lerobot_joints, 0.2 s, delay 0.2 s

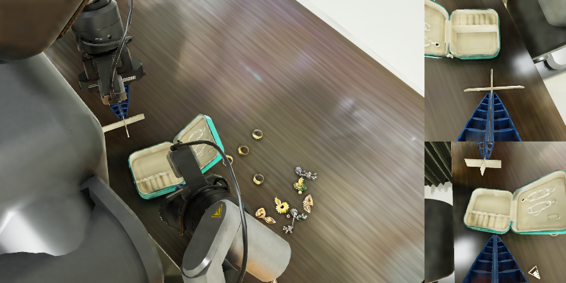R joints 7 -28 20 -118 124 -71 29, 209 -42 61, 6 68 -73, 99 -13 -4, 0. L joints -21 60 -44 -110 -99 -64 -14, 216 161 56, -17 -47 -87, -94 35 -1, 2. Camera 32 -357 955, 28 35 -89, 78 -62 0
{"right_j1.pos": 7.1, "right_j2.pos": -27.9, "right_j3.pos": 19.5, "right_j4.pos": -117.7, "right_j5.pos": 123.8, "right_j6.pos": -70.6, "right_j7.pos": 28.9, "right_grip.pos": 0, "left_j1.pos": -21.5, "left_j2.pos": 60.0, "left_j3.pos": -44.4, "left_j4.pos": -109.7, "left_j5.pos": -99.3, "left_j6.pos": -63.9, "left_j7.pos": -14.2, "left_grip.pos": 2}

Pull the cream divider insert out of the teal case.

{"right_j1.pos": -1.2, "right_j2.pos": -31.6, "right_j3.pos": 20.0, "right_j4.pos": -118.6, "right_j5.pos": 130.6, "right_j6.pos": -77.0, "right_j7.pos": 45.3, "right_grip.pos": 15, "left_j1.pos": -20.5, "left_j2.pos": 56.3, "left_j3.pos": -46.4, "left_j4.pos": -102.7, "left_j5.pos": -100.5, "left_j6.pos": -61.6, "left_j7.pos": -9.5, "left_grip.pos": 0}
